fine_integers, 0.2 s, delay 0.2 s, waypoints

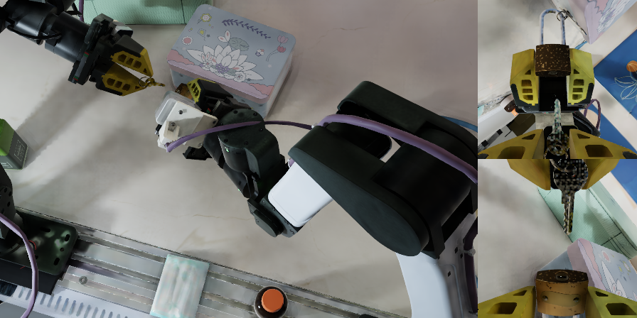R 265 112 70, 62 76 -20, 65 -36 67, 29. L 250 168 120, -6 -92 -38, 67 -32 67, 14. Camera -92 -70 701, 40 11 -91, 28 -96 0
26531,11242,7002,-16250,-17277,-19325,2927,24964,16843,11983,18829,6750,-5359,1438

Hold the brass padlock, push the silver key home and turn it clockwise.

26538,11266,7030,-16064,-17303,-19429,0,24962,16846,11888,18961,6811,-5427,1118
